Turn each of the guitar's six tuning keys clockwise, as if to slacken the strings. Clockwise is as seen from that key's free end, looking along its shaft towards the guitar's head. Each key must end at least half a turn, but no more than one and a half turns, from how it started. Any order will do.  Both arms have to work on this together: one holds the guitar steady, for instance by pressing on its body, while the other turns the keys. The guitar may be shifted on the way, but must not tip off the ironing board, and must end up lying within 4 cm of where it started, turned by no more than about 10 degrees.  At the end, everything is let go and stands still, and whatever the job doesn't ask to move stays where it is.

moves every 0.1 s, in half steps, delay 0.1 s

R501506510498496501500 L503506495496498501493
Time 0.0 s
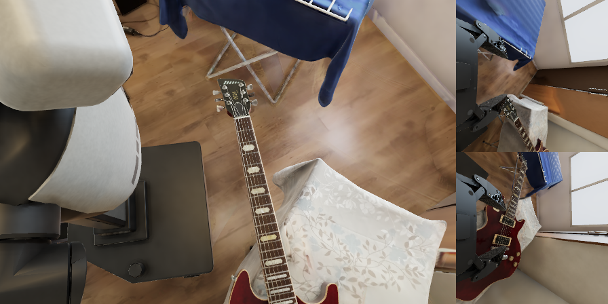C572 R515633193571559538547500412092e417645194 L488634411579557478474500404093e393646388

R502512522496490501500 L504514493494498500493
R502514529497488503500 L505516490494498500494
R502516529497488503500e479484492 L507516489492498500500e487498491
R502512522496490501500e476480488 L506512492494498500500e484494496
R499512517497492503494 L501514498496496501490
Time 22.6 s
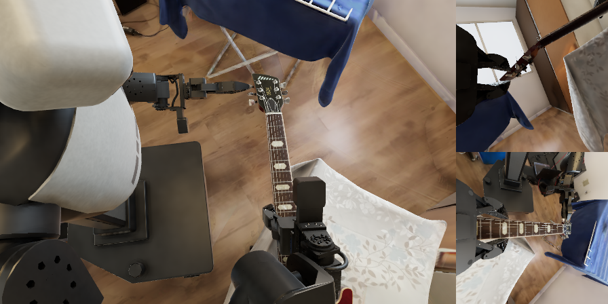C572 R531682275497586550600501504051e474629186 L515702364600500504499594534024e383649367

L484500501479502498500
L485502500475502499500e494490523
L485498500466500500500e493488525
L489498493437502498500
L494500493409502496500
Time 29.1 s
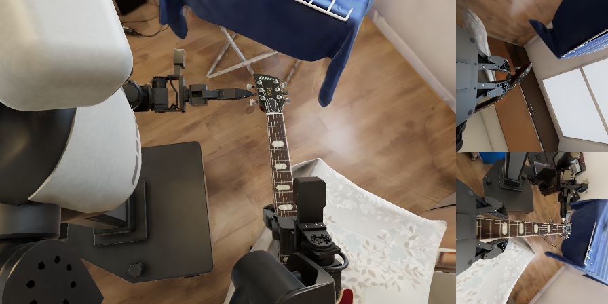C572 R532682274497586550600501504051e474629186 L516697356600499503501417444018e386649372

L498504501609498503490
L501504502610498505490
L501504502614498504490
L501504502618498505490
L499504502621498506490
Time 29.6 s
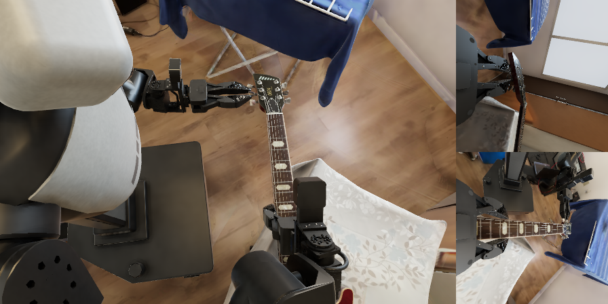C572 R532682274497586550600501504051e474629186 L516697355600499504504499400018e387651371

L497504505623498505490
L497504505621500506490
L497504503612500506490e478488488
L497502503608498505490e483492484
L497502503608496505490
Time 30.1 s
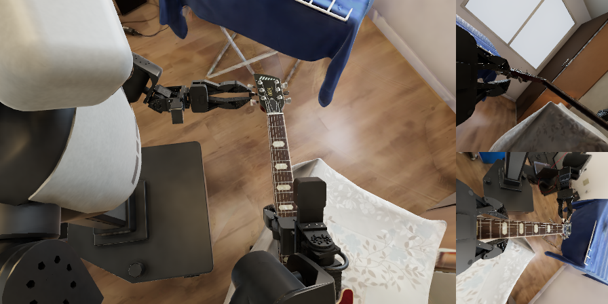C572 R532682274497586550600501504051e474629186 L517698355600498503503589454018e384649370

L497502503606496506490
L497504503606496504490
L499504502606498504490
L499504502559498503514e512508507
L499504502513498500508e508502512
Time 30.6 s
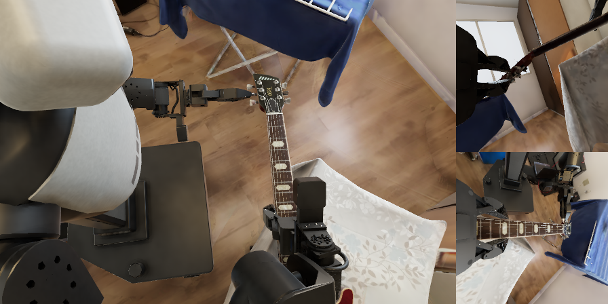C572 R532682274497586550600501504051e474629186 L516698355600499503500592539018e384649367

L501502502500500500505
hold
hold
hold
L492498500483500499500
L483498499466500500500
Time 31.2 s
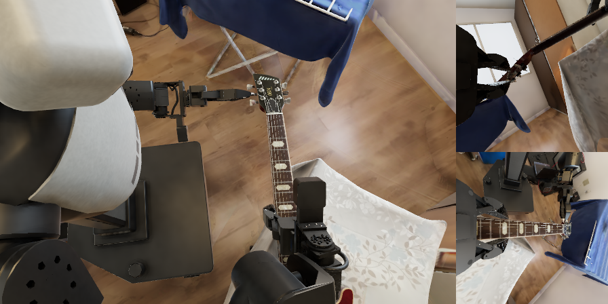C572 R532682274497586550600501504051e474629186 L516698356600499504500594534025e384649369

L479498500462500499500
L484498501462500499500
L490498501437502498500
L496498501411502495500
L500494506405500495500
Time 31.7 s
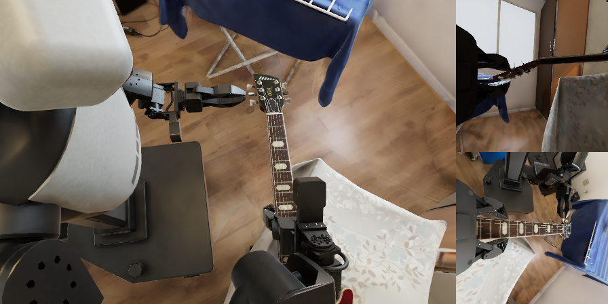C572 R532682274497586550600501504051e474629186 L512699355600500503501598478025e382647371

L500496506405500495500
L497498505405500495500
L499500504405500497500
L501502504405502497500
L501504502405502495500
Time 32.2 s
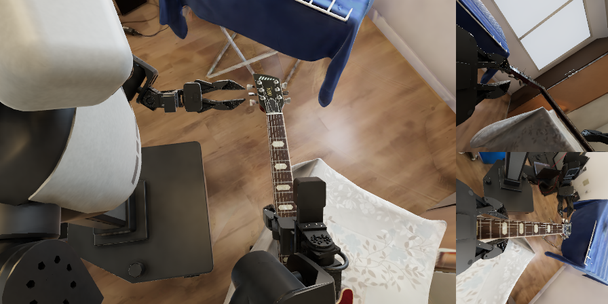C572 R532682274497586550600501504051e474629186 L512697356600499504504540409025e384647375

L499506498405502497500
L498506494403502497500
L499504490403502496500
L498502488405502495500
L499498484430504496500e493500492
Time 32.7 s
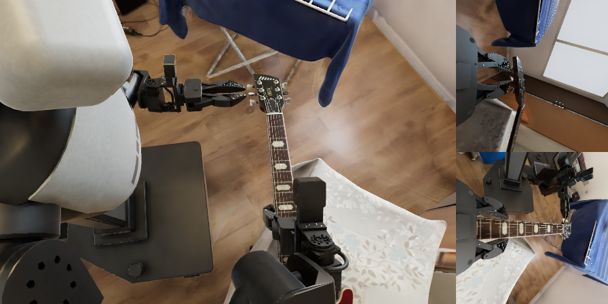C572 R532682274497586550600501504051e474629186 L512699357600500505505452412025e388650374

L499490477453504497500e488496489
L497492484460500499500
L499492484464500498500
L500494485477500499500
L498494486479500498500
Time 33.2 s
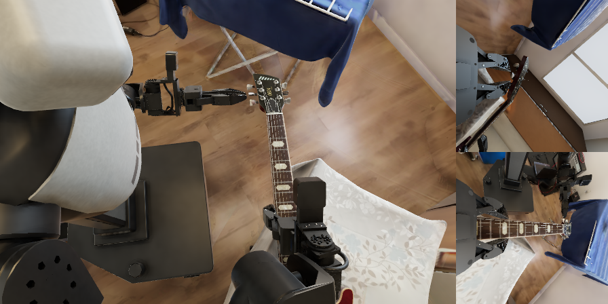C572 R532682274497586550600501504051e474629186 L513697354600499504502425434025e387650373

L498496486473502500500
L498496486475502499500
L498492488477502499500
L497496490477500499500
L499494490479500498500e489496491
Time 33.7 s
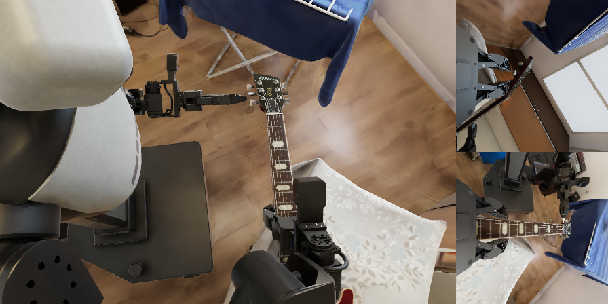C572 R532682274497586550600501504051e474629186 L513696351600499504501412452025e386649373

L499498490482500501500
L499496496484500501500
L499496496483500499500
L499496496483500499500
L498496494485500498500
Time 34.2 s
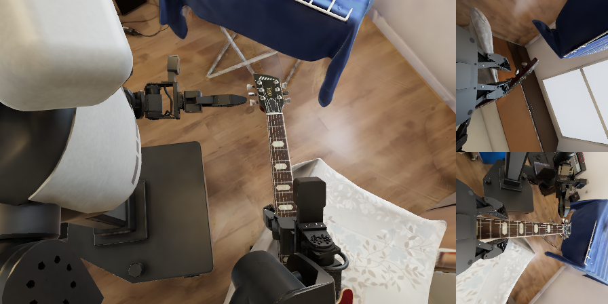C572 R532682274497586550600501504051e474629186 L513696350600500504501405467025e385648372

L499496496487500498500
L499498496483500499500
L499496496481500499500
L498494494479500500500
L499496496481500499500
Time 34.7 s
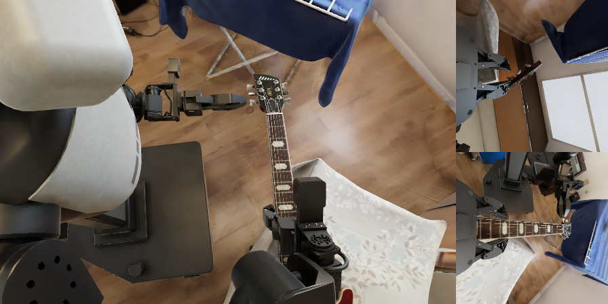C572 R532682274497586550600501504051e474629186 L513695348600500504501401483025e384648372

L499496496477502499500
L499496496470502498500
L499494498477500499500e489496493
L500496500472500498500e488496489
L499498502464498498500
